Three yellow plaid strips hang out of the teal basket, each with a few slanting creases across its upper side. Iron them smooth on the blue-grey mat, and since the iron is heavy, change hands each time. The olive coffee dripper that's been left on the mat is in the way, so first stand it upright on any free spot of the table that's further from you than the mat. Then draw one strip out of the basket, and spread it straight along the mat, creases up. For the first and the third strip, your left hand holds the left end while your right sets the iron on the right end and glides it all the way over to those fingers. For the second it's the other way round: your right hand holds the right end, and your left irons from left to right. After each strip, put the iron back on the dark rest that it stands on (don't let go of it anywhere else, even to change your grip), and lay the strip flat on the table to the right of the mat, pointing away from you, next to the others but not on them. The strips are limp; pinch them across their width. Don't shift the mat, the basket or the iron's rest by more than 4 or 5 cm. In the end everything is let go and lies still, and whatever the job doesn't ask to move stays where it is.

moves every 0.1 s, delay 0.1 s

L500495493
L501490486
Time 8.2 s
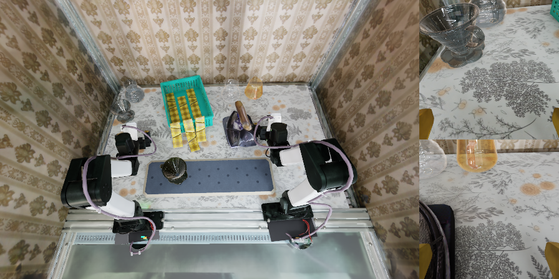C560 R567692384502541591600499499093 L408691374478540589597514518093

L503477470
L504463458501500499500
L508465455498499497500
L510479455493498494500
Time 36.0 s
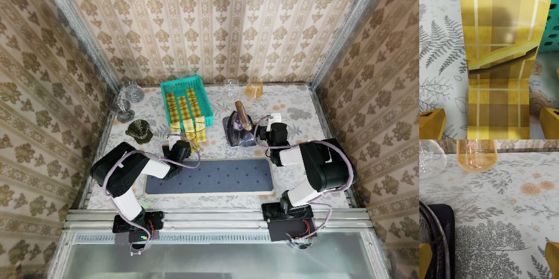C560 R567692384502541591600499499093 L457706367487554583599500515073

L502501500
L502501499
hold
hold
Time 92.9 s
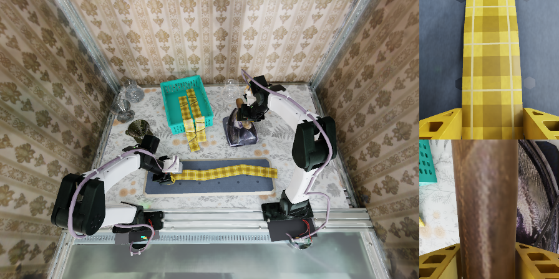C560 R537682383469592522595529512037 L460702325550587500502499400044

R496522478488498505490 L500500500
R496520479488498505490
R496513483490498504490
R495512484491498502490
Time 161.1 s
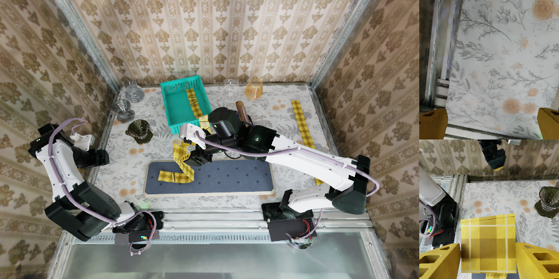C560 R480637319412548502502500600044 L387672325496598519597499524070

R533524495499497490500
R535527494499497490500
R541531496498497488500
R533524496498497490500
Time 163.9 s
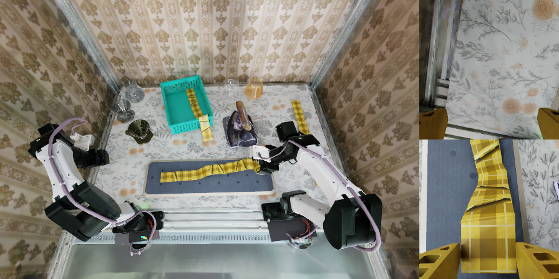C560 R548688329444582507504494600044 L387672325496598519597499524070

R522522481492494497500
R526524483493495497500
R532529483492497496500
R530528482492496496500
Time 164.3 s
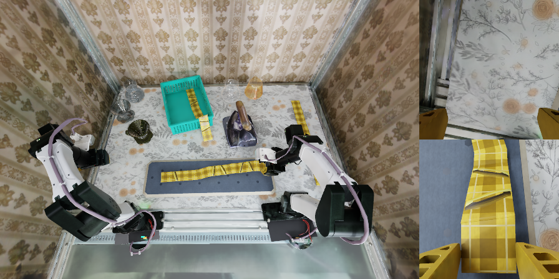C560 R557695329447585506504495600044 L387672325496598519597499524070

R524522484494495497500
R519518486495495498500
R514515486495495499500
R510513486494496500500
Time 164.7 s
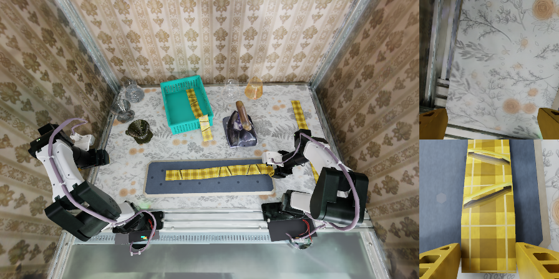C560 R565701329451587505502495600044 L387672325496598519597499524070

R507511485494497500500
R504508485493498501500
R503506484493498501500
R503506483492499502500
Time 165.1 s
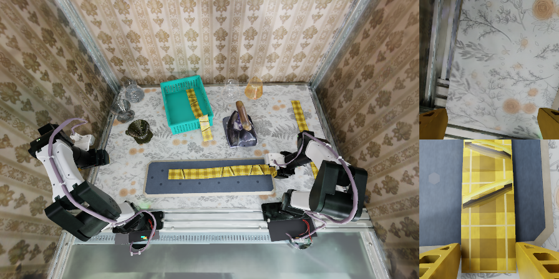C560 R568703329452588505500494600044 L387672325496598519597499524070

R503507483492499502500
R503508483492499502500
R501506483492499502500
R498504483492499503500
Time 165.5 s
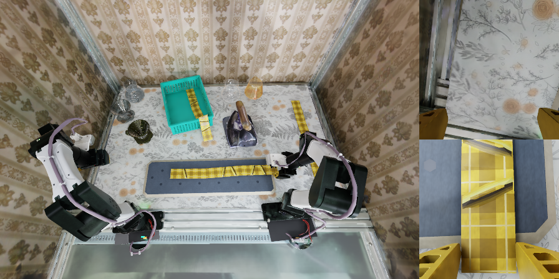C560 R570705330453588506500493600044 L387672325496598519597499524070

R496503483492499503500
R495502482491500503500
R495502482491500503500
R495502481491500503500
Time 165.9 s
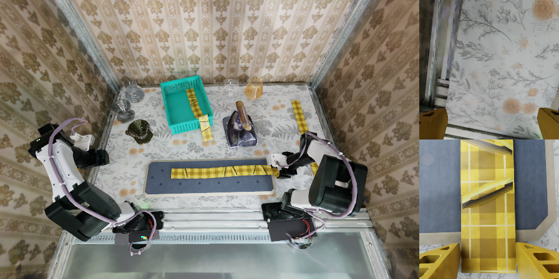C560 R571705330453588506499493600044 L387672325496598519597499524070

R495501482491500503500
R495500484492500503500
R495499485493500503500
R496499488494500502500
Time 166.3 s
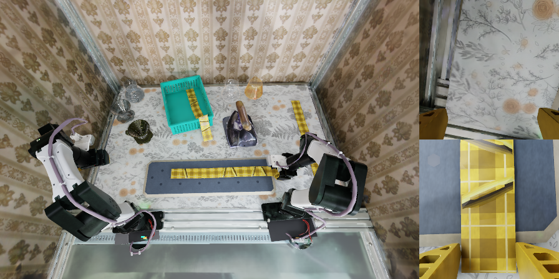C560 R570706327452587502499498600044 L387672325496598519597499524070

R498498494497500501500
R499499498
hold
R500499502
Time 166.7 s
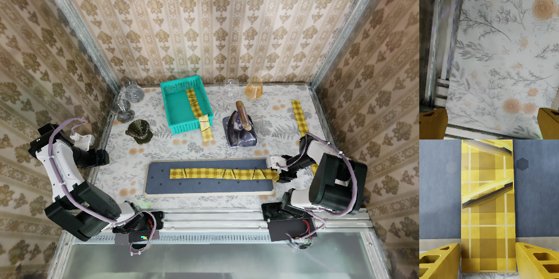C560 R569706325451587498499501600044 L387672325496598519597499524070

R501499502
R501499502
R500499502
R500500502
R501499502
R501499502
R500500502
R500500502
R500500502
R501500502
R501500502
R500499502
R500500502501500500514
R501500502501500500514
R501500502501500500508
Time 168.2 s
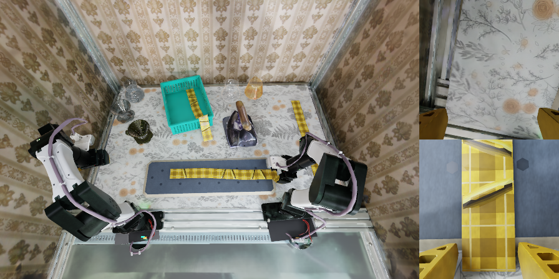C560 R569706325451587498499501600056 L387672325496598519597499524070

R500499502
R500500502
hold
R502501502
R503502502
R504504502
R505505502
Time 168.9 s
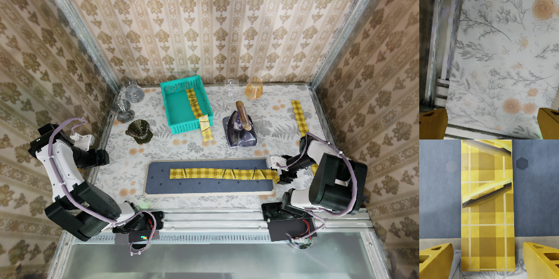C560 R570706325451587499499500600057 L387672325496598519597499524070

R504505501
R503505500
R502504499
R501503499
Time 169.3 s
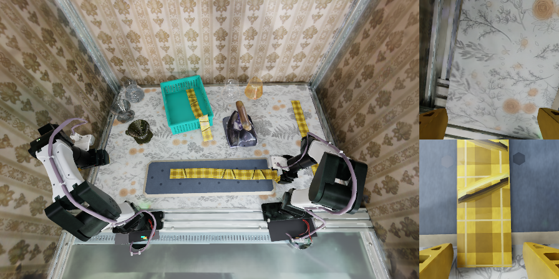C560 R571706326451587500499499600057 L387672325496598519597499524070

R501503498
R501503498
R501503499
R500502499
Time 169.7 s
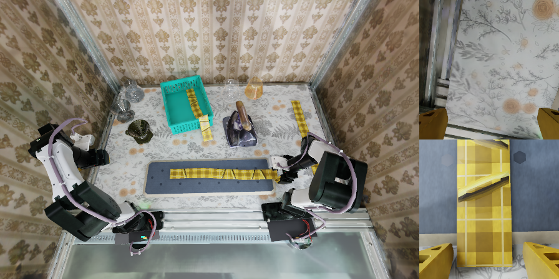C560 R571707325450587500499500600057 L387672325496598519597499524070

hold
hold
hold
R500501499499500500460
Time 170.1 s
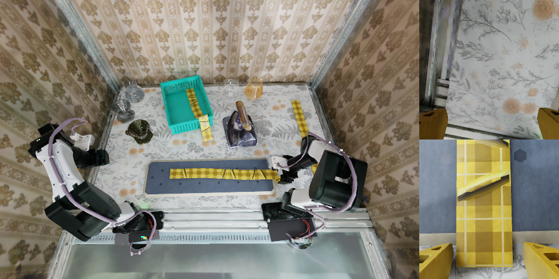C560 R571707326451587499499500600057 L387672325496598519597499524070

R500500499500500500460
R500500499500500500460
R500500499500500500460
R500500499500500500460
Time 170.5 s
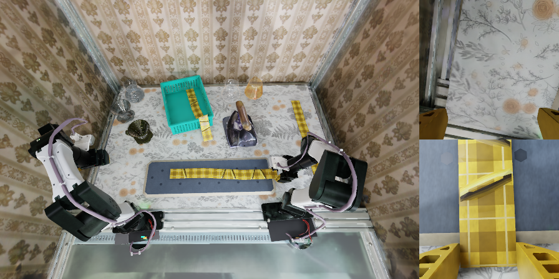C560 R571707325451587499499500600044 L387672325496598519597499524070

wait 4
R500499499 L510500503501500499500
R500498499 L519499506502500498500
R499496499 L532499509503500497500
R499495499 L541498511505499495500
R499493499 L546497511506497494500
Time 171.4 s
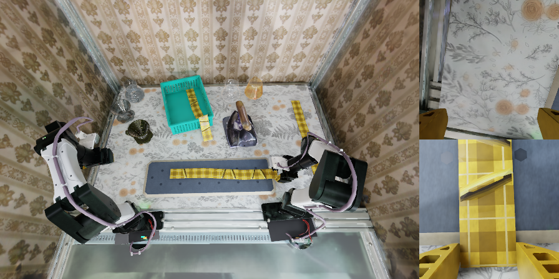C560 R571707326451587500499500600044 L394672328498598520598498521070

R499493499 L533497508505495495500
R499492499 L534498509505495494500
R499492499 L538498511505495493500
R499491499 L547498513506496492500
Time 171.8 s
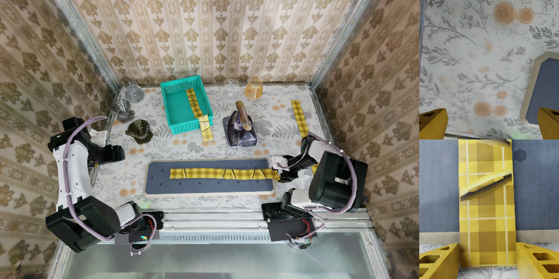C560 R571706325451587500499500600044 L405671331501597522598494521070

R499492500 L536497511506496493500
R499492501 L534497512507494493500
R498493501 L537497514507494493500
R497492501 L545497517508496492500
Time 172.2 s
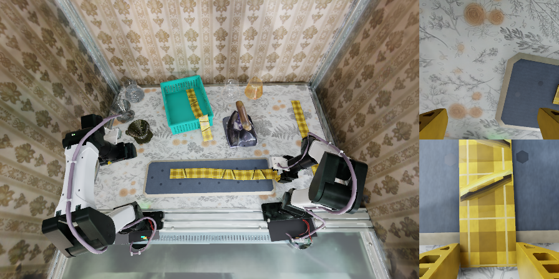C560 R571706325451587499499500600044 L417671333505597525597490521070

R497493502 L533496514507495493500
R496494502 L531496514507494493500
R493495502 L535496515508494493500
R491495503 L543496517508496493500
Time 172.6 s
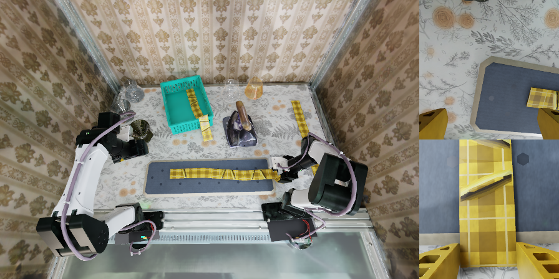C560 R570705325451587499498500600044 L428671336510595528596484521070

R493495502 L532496515507495495500
R493496502 L530495516508493495500
R492497502 L532496518508493495500
R490497502 L540496520508494494500
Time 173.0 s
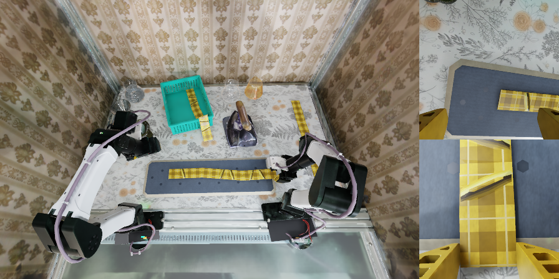C560 R569705325452587499498500600044 L440670339515593533595478520070

R492498502 L529498518506494495500
R493499502 L529499520506493495500
R494500502 L533497522507494495500
R493501502 L542495523508495494500
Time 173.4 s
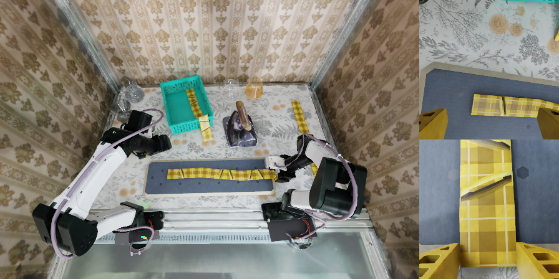C560 R568705325452588498498501600044 L451671341517592535594474521070

R494501502 L533494522508495495500
R495501503 L533490525509494494500
R496501504 L537486527511494493500
R496501504 L545485528511495492500
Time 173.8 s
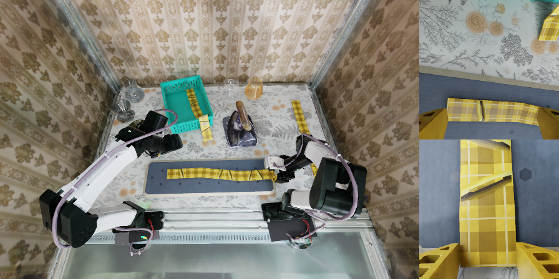C560 R567705324452588498498502600044 L461672344520591537593471521070

R496501504 L535486524510496493500
R496501504 L535486525510495493500
R496500504 L538486526510495493500
R496499503 L548486527511496492500
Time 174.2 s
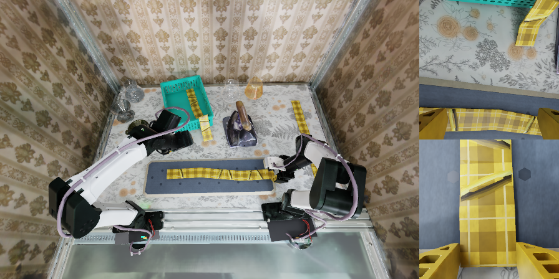C560 R567705325452588498499501600044 L472671348523588541592467521070

R497499502 L538487524510496493500
R498499501 L538486524510495492500
L540485525510495492500
L548485526511496491500
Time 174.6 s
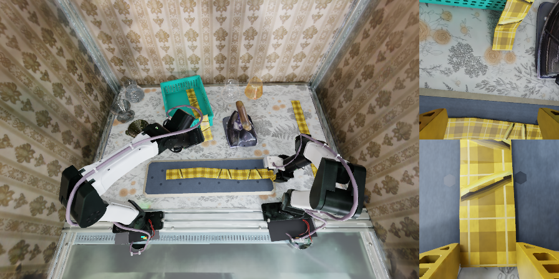C560 R566705325451587499499500600044 L483671352525586545590462520070

L539486522510496492500
L538486523510496492500
L541485524510496491500
L550485526510496491500
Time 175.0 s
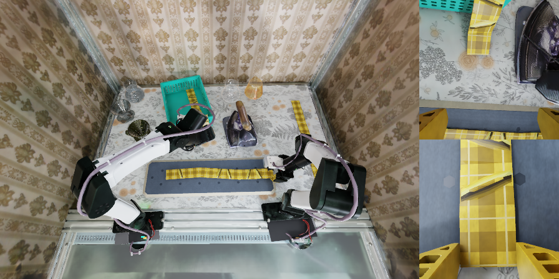C560 R566705325451587500499500600044 L494671355528582549589458519070

L541487521509497492500
L540487521509496492500
L541486522509496492500
L549486524509496491500
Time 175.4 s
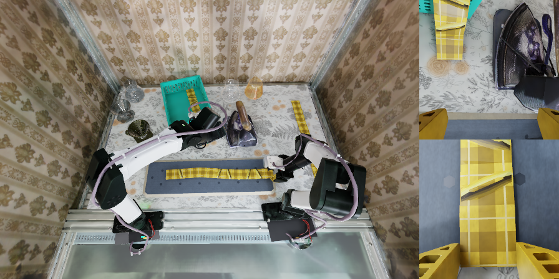C560 R566705325451587500499500600044 L505671359531579553587454518070

L541488519508497492500
L538490518507497493500
L535491518506497494500
L537491519506497495500
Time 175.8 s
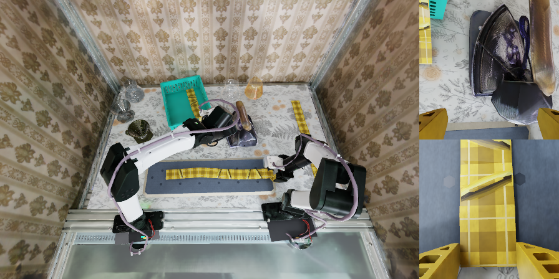C560 R566705325451587500499500600044 L516670363534576555585450517070

L534493515505497495500
L528494512505497496500
L521494510504497497500
L517495510504498497500
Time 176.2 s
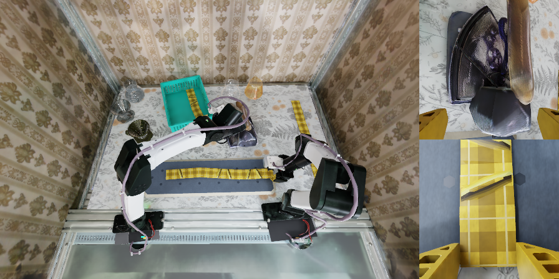C560 R566705325451587500499500600044 L524670366535574557584448516070

L515496509503498498500
L515498507503498498500
L516499507503498498500
L515500506502498499500
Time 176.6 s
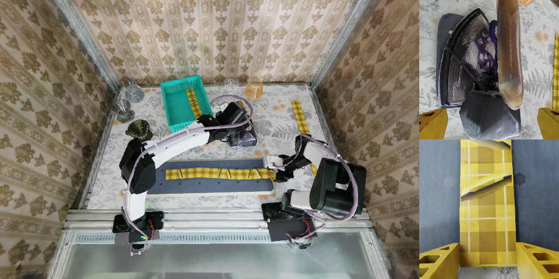C560 R566705325451587500499500600044 L527669367536573558583447516070

L515499506502498499500
L512499505
L508500503
L506500503
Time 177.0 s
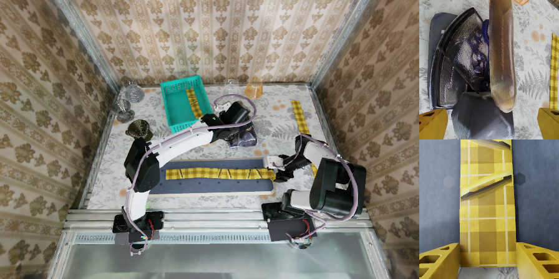C560 R566705325451587500499500600044 L530669368536573558583446516070

L505500503
L506500503
L506500503
L505500503
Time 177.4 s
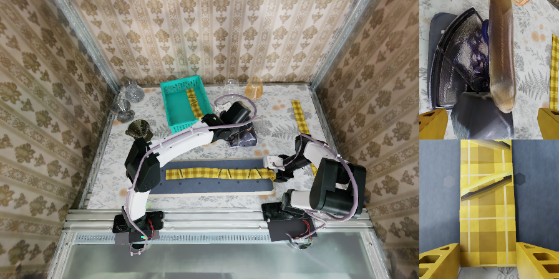C560 R566705325451587500499500600044 L530669368536573559583446516070

L503500502
L501499502
L501498501
L501498501
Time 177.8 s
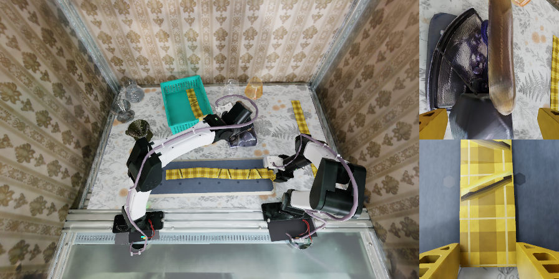C560 R566705325451587500499500600044 L531670369535573559583447516070

L502498501
L502498501
L502498501
hold
hold
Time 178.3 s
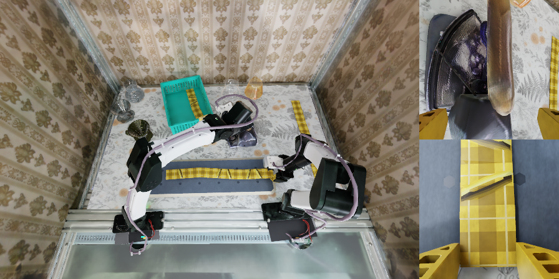C560 R566705325451587500499500600044 L531669369535572560583446516070

hold
L506506506
L511511512
L517519520
L518524524
L516522525
